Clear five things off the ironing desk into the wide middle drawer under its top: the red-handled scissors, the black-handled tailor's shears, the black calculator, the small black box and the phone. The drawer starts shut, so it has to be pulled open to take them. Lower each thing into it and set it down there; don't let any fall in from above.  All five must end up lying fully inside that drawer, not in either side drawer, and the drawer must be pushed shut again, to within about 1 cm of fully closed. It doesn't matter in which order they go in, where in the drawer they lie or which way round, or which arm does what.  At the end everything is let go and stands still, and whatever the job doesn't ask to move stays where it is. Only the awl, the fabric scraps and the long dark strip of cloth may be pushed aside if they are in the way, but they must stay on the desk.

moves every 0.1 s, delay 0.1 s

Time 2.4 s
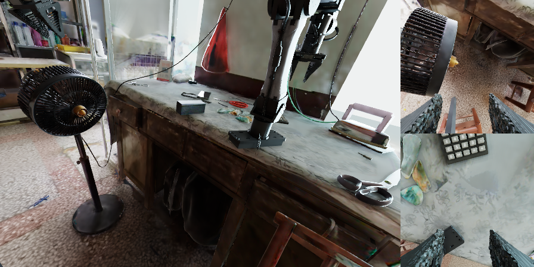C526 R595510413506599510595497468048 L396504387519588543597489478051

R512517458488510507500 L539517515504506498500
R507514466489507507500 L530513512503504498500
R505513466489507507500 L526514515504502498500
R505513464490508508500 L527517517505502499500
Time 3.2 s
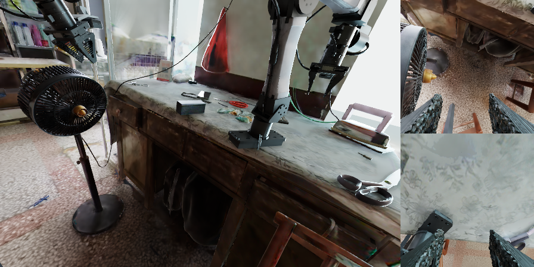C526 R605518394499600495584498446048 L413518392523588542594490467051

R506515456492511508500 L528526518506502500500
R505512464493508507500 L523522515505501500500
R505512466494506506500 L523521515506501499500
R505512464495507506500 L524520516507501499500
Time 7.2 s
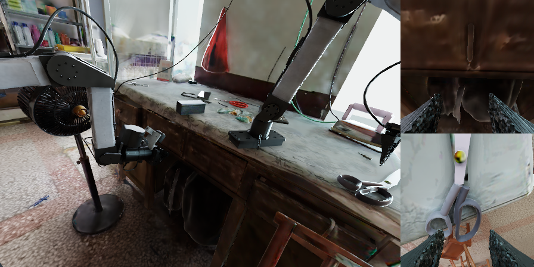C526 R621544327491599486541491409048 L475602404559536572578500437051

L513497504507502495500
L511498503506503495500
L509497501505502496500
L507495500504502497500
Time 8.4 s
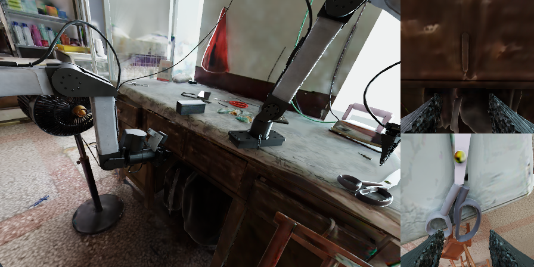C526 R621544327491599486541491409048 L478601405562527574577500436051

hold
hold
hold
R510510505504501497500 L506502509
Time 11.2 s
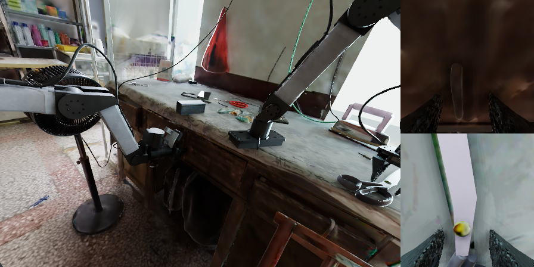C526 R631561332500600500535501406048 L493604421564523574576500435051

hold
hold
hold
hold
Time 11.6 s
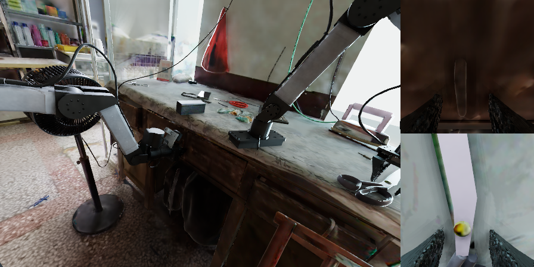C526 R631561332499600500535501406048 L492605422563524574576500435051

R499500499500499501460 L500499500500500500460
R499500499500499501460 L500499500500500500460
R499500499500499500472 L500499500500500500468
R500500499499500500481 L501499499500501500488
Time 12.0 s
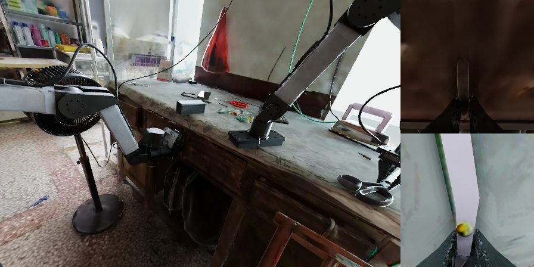C526 R631561332499600501535501406020 L492605422562524574577500436010

R500500499499500500481 L502499498500501500492
R500500499499499500481 L502499498500501500492
L502499498500501500492
R500493499 L502499498
R500487499 L501499499
R500483499
R500479499
R500477499 L502499498
R501474499 L501499499
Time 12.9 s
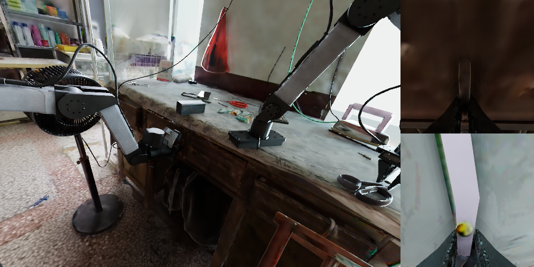C526 R631561332499600501535502406020 L492605422562524574577500436009

R503472498
R504470497
R505469496498500497490
R505470496498500497490
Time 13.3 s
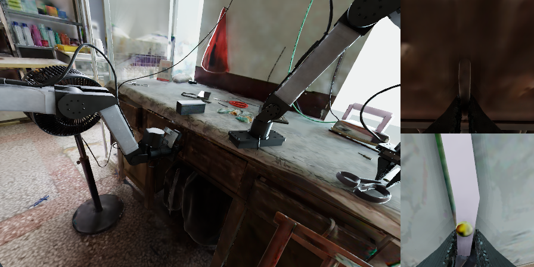C526 R630560333496600503535504406020 L492605422562524574577500436009

R505472496498500497490
R505474496497500497490
R505475496497500497490
R505475496497500496490
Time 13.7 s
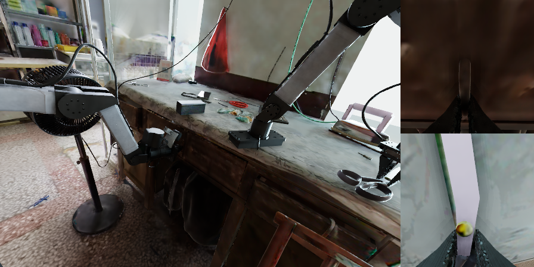C526 R630559333496600503535504406020 L492605422562524574577500436009

R505475496497500496490
R505478496497500496490
R504485497498500497490
R501494499
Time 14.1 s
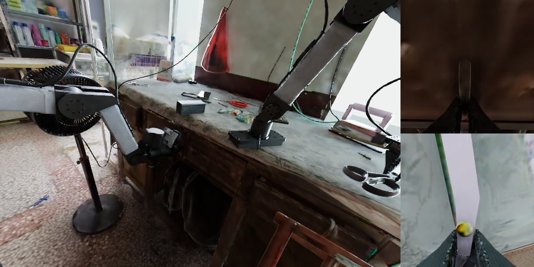C526 R632553332499600501535501406020 L492605422562524574577500436009

hold
R499503500
R500503499
R500502499
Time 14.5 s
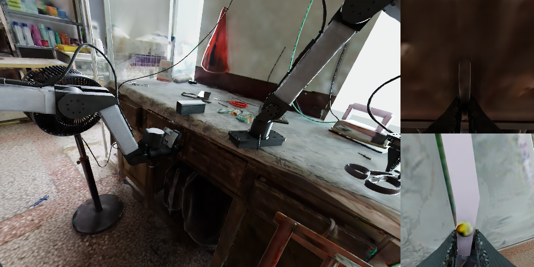C526 R631552332499600501535501406020 L492605422563524574577500436009

R500502499
R500502499
R500502499
R500502499
R500502499
R500502499
R500502499
R500502500
R500502500
R500502500
R500502499
R500502500
R500502500
R499502501
R499502500
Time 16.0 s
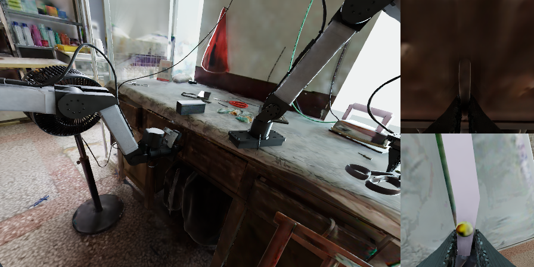C526 R632552332500600501535501406020 L492605422563524574577500436009

R499502501
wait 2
R493492509500498501490 L495500494
R487482519500495501490 L490500487
R484477531500491501490 L484500481
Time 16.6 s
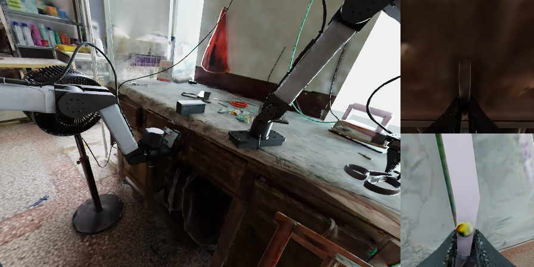C526 R631553333499600501536501407020 L491605421563525574576500435009

R485470540500488500490 L480499478501499500492
R485471546500486500490 L478499477
R486479535501489502490 L483499483
R483485535501488503490 L484499483501497499492
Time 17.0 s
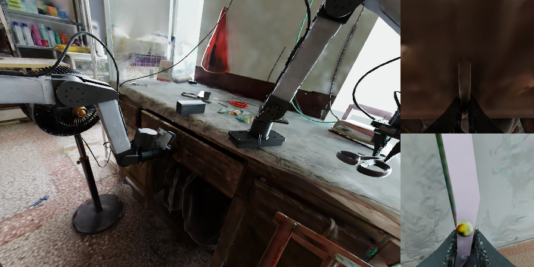C526 R628546343501600500546499411020 L485605414564528572575499434009

R482487537501487503490 L482499481
R480486544501484503490 L478499477500497500492
R484486535501488502490 L484498483501497500492
R484487533500487501490 L482499481500496501492
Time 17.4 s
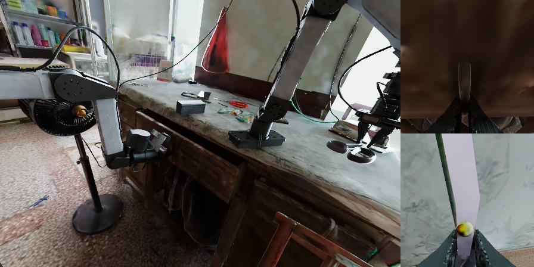C526 R625543355500600500558500419020 L480605408564530571574499433009

R481490535500486502490 L479499478498496502492
R480490539501484502490 L476499474497496503492
R478489542501481502490 L474498471497496503492
R477490541501481502490 L472500470496496504492
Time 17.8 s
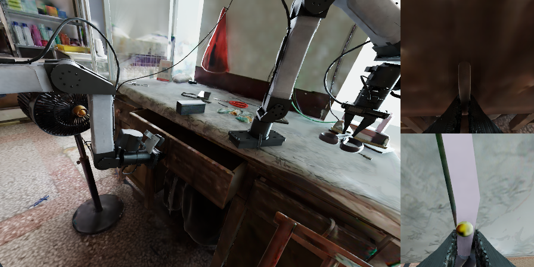C526 R621541365500600500570500429020 L474605401563535569574499433009

R477492535501483502490 L476500474497496503492
R475493534501483503490 L475499473497495503492
R474493534500482503490 L474500471496495504492
R476493530500484503490 L477499475497495503492
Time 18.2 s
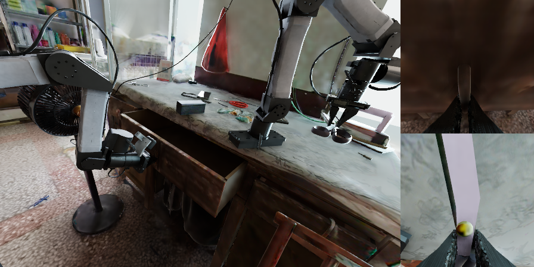C526 R616539377501600500583499444020 L466605392561542567574499433009

R475493529500483503490 L474500472496496504492
R473494527500482503490 L474500470496496504492
R475495523500484503490 L476500473496496504492
R473495524500483503490 L474500471496496504492
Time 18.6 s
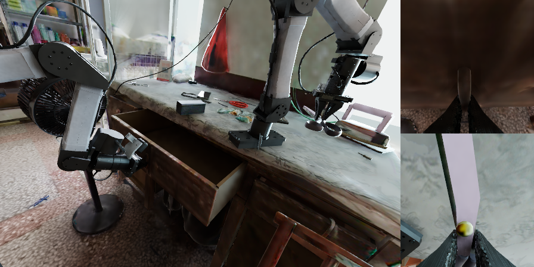C526 R611538387501600500592499461020 L459605383558550564574499433009

R472496524499482503490 L473501470495496504492
R474496521499483503490 L476501473496496504492
R472496522499481503490 L483500482498496503492
R470496522499480503490 L492500491500496501492
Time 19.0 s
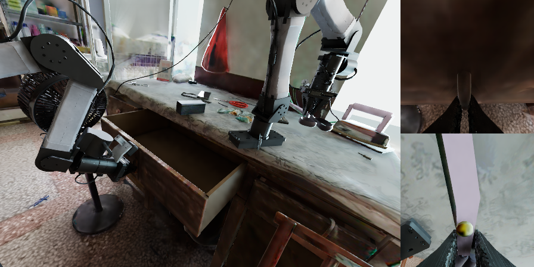C526 R605537395501600500598499479020 L452605375555556562575499434009

R465496525499476502490 L496500497501497500492
R463495524499475502490 L497500498501497500492
R463495521499475503490 L497500498501497500492
R464495519498475503490 L497500498501497500492
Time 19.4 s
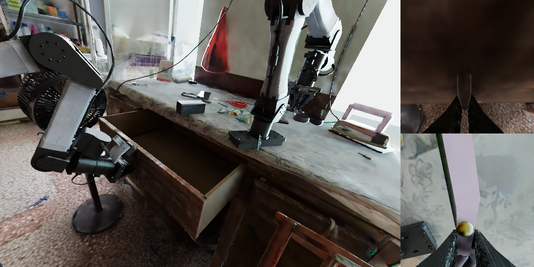C526 R596537405501600501600499506020 L451605374555557561575499434009

R464496518498475503490 L497500498501497500492
R463496517498475503490 L498500497
R463496515498475502490 L499500498
R463496513498475502490 L499500498
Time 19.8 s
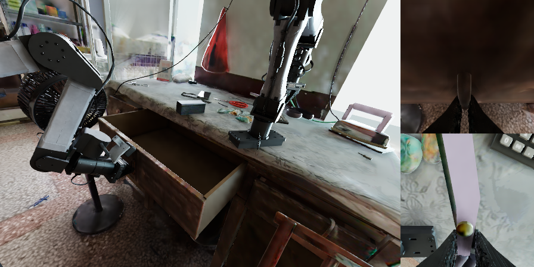C526 R586536413501600500594499533020 L451605373554557562575499434009

R463496512498475502490
R463496510498476502490
R463495509498475502490
R463495509498475501490
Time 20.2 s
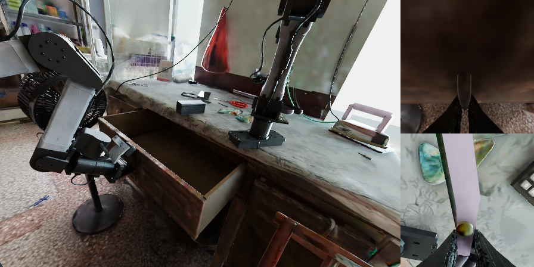C526 R575536419500600500581500559020 L451605373554557562575499434009

R462494509499475501490
R461493510499475501490
R459493510499475501490
R458492511499475501490
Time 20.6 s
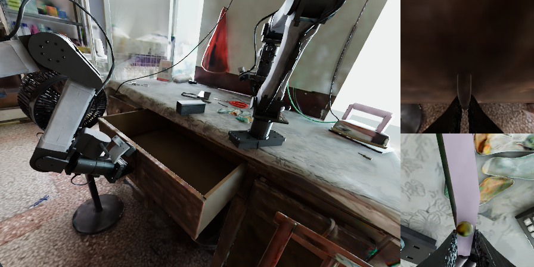C526 R563536422500600500561500579020 L451605373554557562575499434009

R471493508499484501490
R470493506499486500490
R465493504499487500490
R460493505500485500490
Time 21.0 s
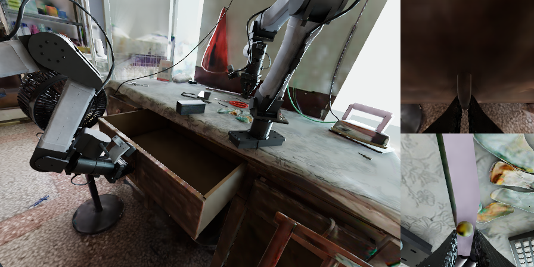C526 R552535424501600500542500591020 L451605373554557562575499434009

R457493501499489501490
R458493498499494501490
R455494496499496501490
R466494497
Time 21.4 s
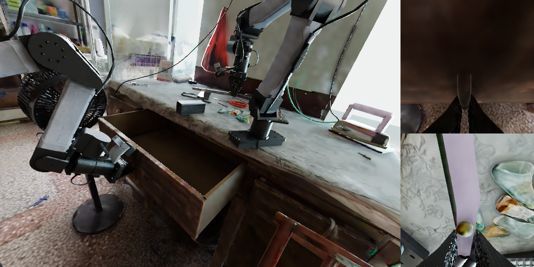C526 R539535424501600500525500597020 L451605373554557562575499434009

R466494494499502501490
R463494492499503501490
R455494488
R465495491499503501490
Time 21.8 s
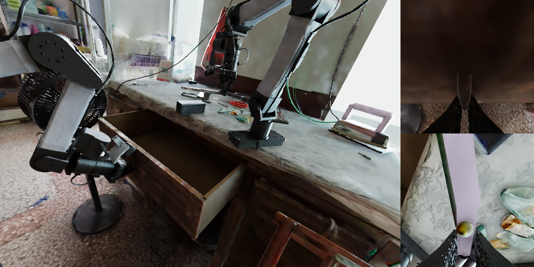C526 R528535421502600499519500598020 L451605373554557562575499434009

R466495489499505501490
R464495488500505502490
R456495483500503502490
R464496488500504502490
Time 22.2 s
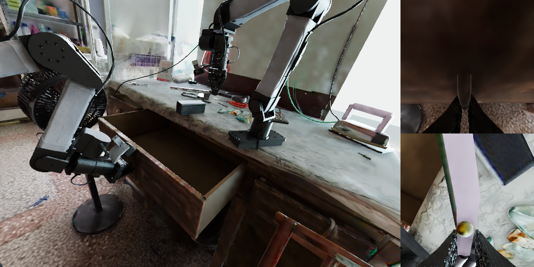C526 R518535416503600499517500599020 L451605373554557562575499434009

R464498487500506503490
R463500485500507503490
R456501479500505503490
R463500484500505503490
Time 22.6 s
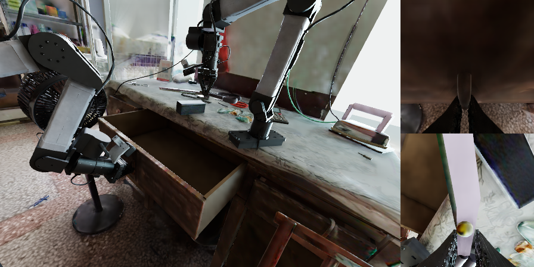C526 R508536410503600500516500599020 L451605373554557562575499434009

R463503486500509504490
R463507484500512503490
R459511480499512503490
R464509483499511503490
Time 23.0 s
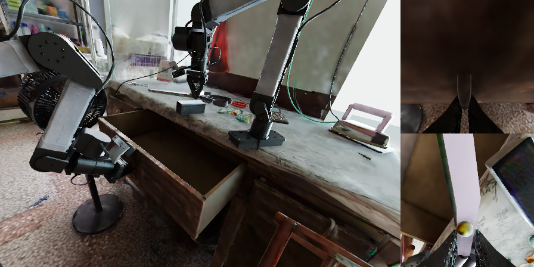C526 R499539405503600500519499598020 L451605373554557562576499434009

R468509489499512504490
R472509492499513504490
R473510492499512503490
R475510492499511503490
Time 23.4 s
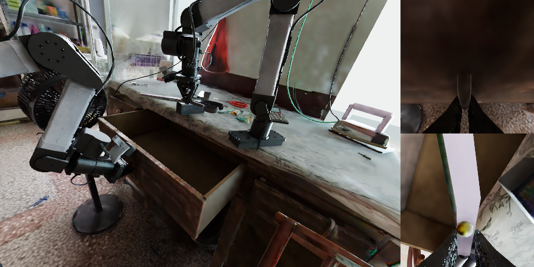C526 R493544401503600500526499596020 L451605373554557562576499434009

R477507493499510503490
R480504494499509504490
R481503495499507503490
R482503494498506503490
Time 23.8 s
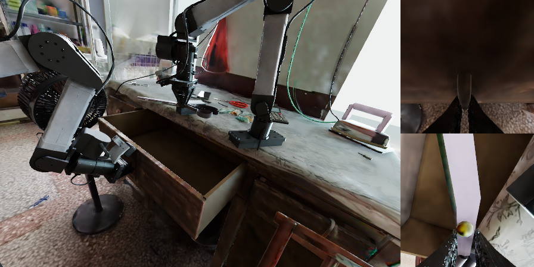C526 R489547400503600501533498594020 L451605373554557562576499434009

R483504494498506502490
R483504494498506502490
R484502494498505503490
R486499495498504503490
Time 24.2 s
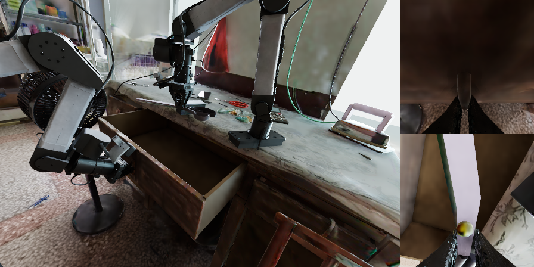C526 R488549399503600501536498593020 L451605373554557562576499434009

R487497495498503503490
R489497495498503502490
R489497495498502502490
R489497495498502502490
